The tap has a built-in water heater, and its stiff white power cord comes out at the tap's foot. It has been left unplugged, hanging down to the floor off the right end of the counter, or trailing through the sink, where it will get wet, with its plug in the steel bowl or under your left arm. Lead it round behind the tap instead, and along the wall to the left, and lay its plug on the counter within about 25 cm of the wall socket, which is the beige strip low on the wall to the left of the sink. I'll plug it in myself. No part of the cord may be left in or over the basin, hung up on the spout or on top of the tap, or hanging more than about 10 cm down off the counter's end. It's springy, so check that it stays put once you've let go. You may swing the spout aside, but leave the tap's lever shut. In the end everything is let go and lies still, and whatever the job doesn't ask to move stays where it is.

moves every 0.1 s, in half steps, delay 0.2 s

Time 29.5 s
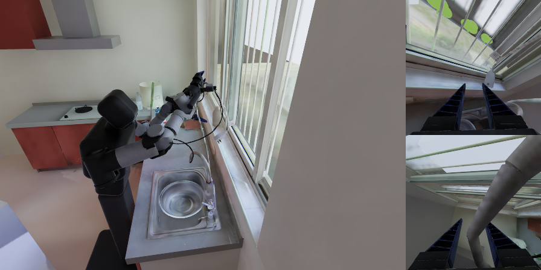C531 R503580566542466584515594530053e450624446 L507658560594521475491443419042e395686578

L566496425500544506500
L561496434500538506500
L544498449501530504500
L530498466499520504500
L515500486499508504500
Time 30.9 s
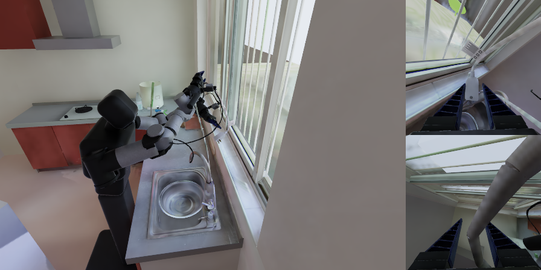C531 R503580566542466584515594530053e450624446 L528657534568528432455443432042e426665570

L530510474501500498494
L538512468
L536514467
L531512470
L524508478
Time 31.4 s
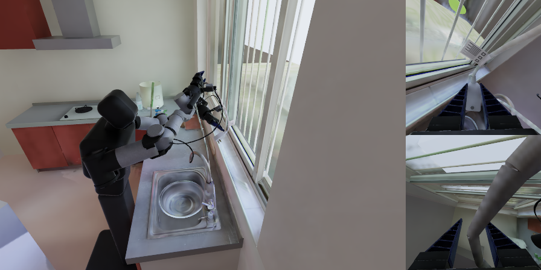C531 R503580566542466584515594530053e450624446 L534660529568528432455443431032e430664567

L518506485
L509502492
L503500497
hold
hold
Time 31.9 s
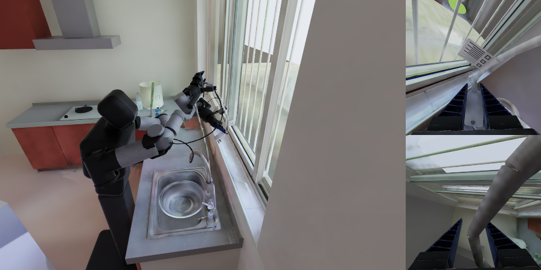C531 R503580566542466584515594530053e450624446 L538662525568528432455443431032e433663563

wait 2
L501498498498500499469
L501498498498500499469
L500498500500500500484
L500500500500500500487
L500500500500500500487
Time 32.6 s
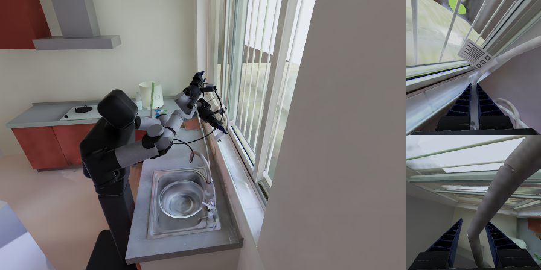C531 R503580566542466584515594530053e450624446 L539662525568528432455443431014e432663563

L500500500500500500487
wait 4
R505502497498500499520 L496502526500492500490
R508504496497502497520 L492502552501482498490
R513508494493504496511 L486504588501470496490
R514510494491506495500 L481504603503464497490
R514510494492506493500 L478504613503462497490
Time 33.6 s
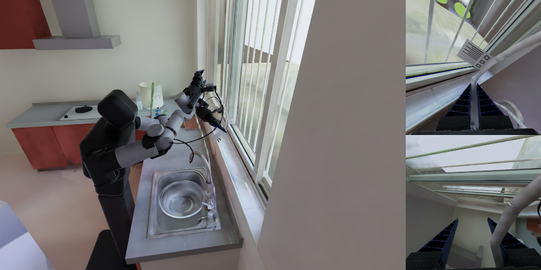C531 R503581566542467585517594529072e450623446 L538662533574527439462443428014e428667566

R514512494492506493500 L477502608502462494490
R515514492489506494500 L477504608504464495490
R516512490489506494500 L476504606508466496490
R515514492489506490500 L475506610511470499490
R516518490487504489500 L471510608515474501490
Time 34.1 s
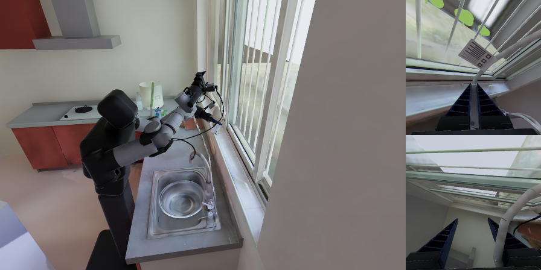C531 R506583564544471585522595521073e450620444 L533664559590526466485445418014e414674575

R516520488482506490500 L469510610518478502490
R521520486483508488500 L466514605523484505490
R517526487478506484500 L466516598527488507490
R520534483474506483500 L465524594529492509490
R527538475466508476500 L472522573522496509490
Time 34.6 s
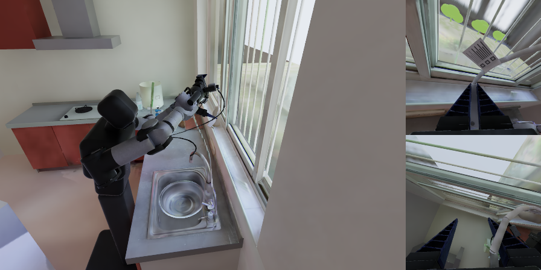C531 R509588563545480587532595505074e449614441 L525665590595530492505461408014e404673583

R530548474459508472500 L478520556516498509490
R533548469457508471500 L469526570527500513490
R534550467456508473500 L460530592537500516490
R533550462456506473500 L459540594541500517490
R535544457459506472500 L458552590542502520490
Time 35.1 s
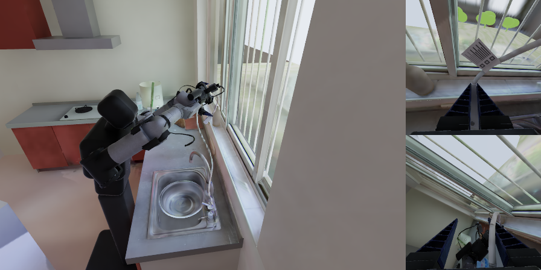C531 R513602558546502589551581472074e446608439 L518669608592538502508487401014e398668587

R536542453460504474500 L461560580543504522490
R524556459454498479500 L466554565543506522490
R521558461454498481500 L469556555543508522490
R521556461455498483500 L471560551543508522490
R518552464459496485500 L474554546539508521490
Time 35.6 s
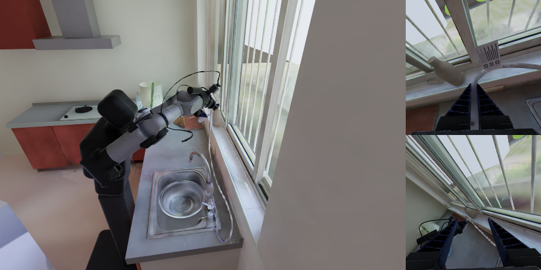C531 R519615549550524583565553446074e445605438 L509680627585550515503524403014e394664591

R518546464463496486500 L477548539536508520490
R515536473472498489500 L484534530527506513490
R510526482482500492500 L487526521518504508490
R506514489490500497500 L494512513509502505490
R501508496e506512502 L499504504
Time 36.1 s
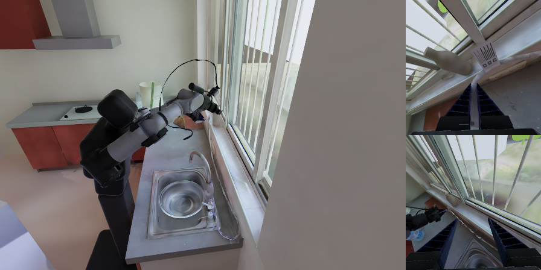C531 R523627540553545572573520434074e444607443 L503694638577557528489556418014e391663591

R503504499e506512500 L502496501
R503508499
R505508497
R506508496
R503504499
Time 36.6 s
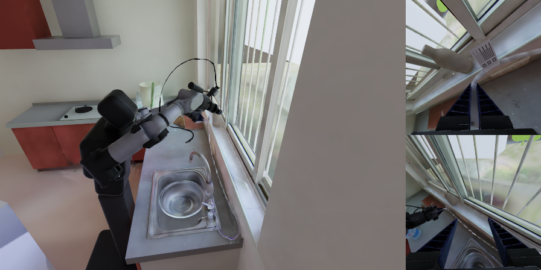C531 R523627539553546571573518434074e445608443 L502695639576558529487558419014e391663591

hold
hold
hold
hold
R495504471498502499500 L497518503503500503490
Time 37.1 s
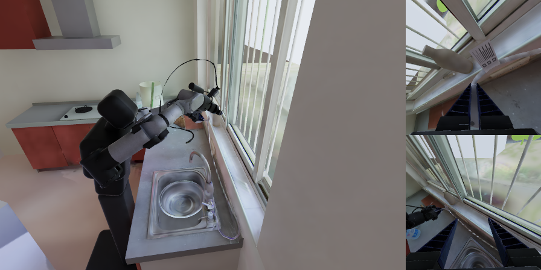C531 R524628539553547571573518434074e445608441 L502695639576558529487558419014e391664591

R491506443499504497500 L494538504506500506490
R483506408496506494500 L489564507509498511490
R470512391493506496500 L486580510512498516490
R469510383495506496500e494488368 L486586510511500518490
R468512385495506496500e489502377 L490582511512500516490
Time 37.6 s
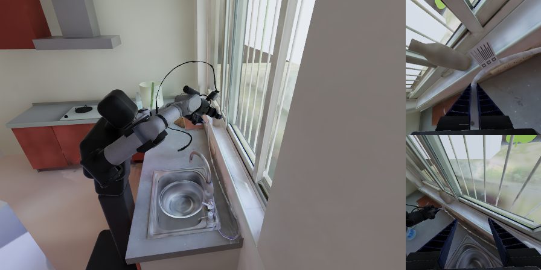C531 R523629524558547567570515430074e445602424 L501704641573560533484561423014e391666590

R468520385496506499500 L490580511512500514490
R470522385496506499500 L489580509512500516490
R472528384494506498500 L486578510512500516490
R472532384494508498500e474542399 L489576509510500514490
R472538386494508498500e473554401 L487574508510500516490
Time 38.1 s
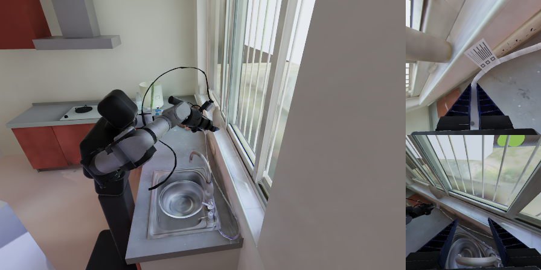C531 R517632492564547561564511424074e440601393 L498725644563567540475567430014e396672587

R471542388496506501500 L489572507510500516490
R473546390496506501500 L490568505508500515490
R474550391496508501500 L486568504508500515490
R473554390494508500500e432532432 L488562505508498515490
R473556390494508500500e425530438 L491562503506500514490
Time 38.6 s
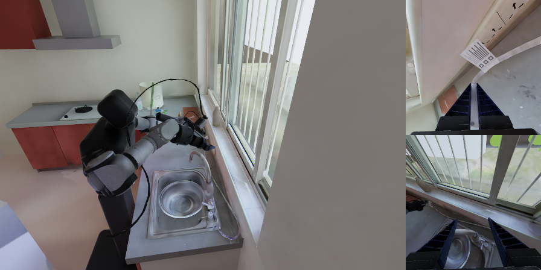C531 R511642461569549554559506419074e428610369 L494743647553571546465568436014e403676581

R474556393496508501500 L496548501506500506490
R474556393495508503500 L495540503507498498490
R476554400495506503500 L498534499509500492490
R479548409495506503500 L499526497512500489490
R484538432497506503500 L495522496511502491490
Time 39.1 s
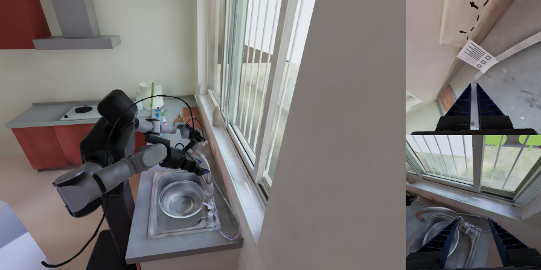C531 R505656432573551546553501415074e408615356 L493755648550569552463571441014e410680575

R488526454 L497516495509502492490
R492512480 L501508496
R497504495 L499506496
L499504497
L499504497
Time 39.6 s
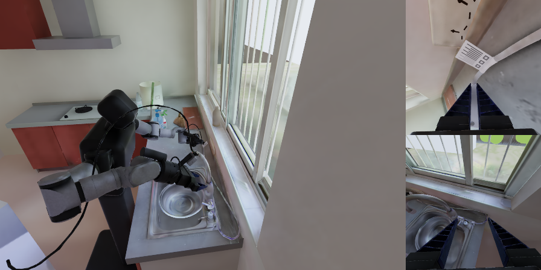C531 R502662419573553542550500414074e397616353 L493758648555562557467578447014e408684572

L499504497
hold
L499498497499500502534
L498494499499500502534
L499460497494506511525
L494434494490510524506
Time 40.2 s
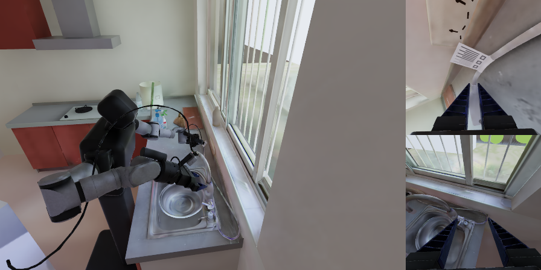C531 R502662419573553543550500414074e397616353 L493758647554562557467578446031e407683573

L489410488489516520500
L480410477486518512500
L463408478485518508500
L461402472484518505500
L460414474486518506500
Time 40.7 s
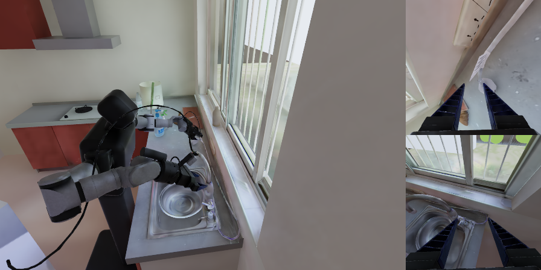C531 R502662419573553543550500414074e397616353 L488740644549576543451565442046e397672585

L466420476487516502500e451416535
L472444483489510503500e465426524
L477464493494508504500
L487488494497504503500
L496494501
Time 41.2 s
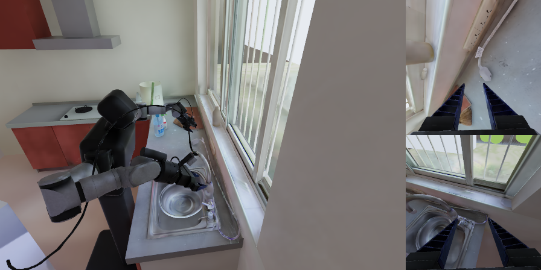C531 R502662419573553543550500414074e397616353 L480720638552582526442556441046e384655595

hold
hold
hold
hold
hold
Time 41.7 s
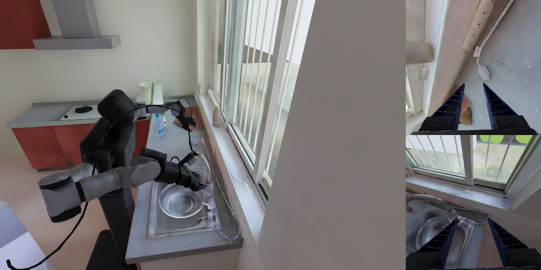C531 R502662419573553543550500414074e397616353 L479719638551582525441555441046e383653595

hold
hold
hold
hold
hold
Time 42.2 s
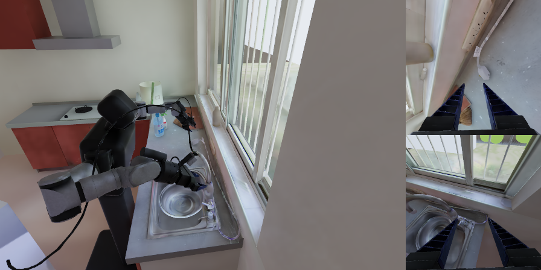C531 R502662419573553543550500414074e397616353 L479719638551582525441555441046e383653595

hold
hold
hold
hold
hold
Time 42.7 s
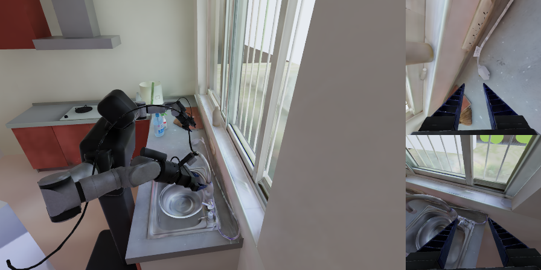C531 R502662419573553543550500414074e397616353 L479719638551582525441555441046e383653595

hold
hold
hold
hold
hold
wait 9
done
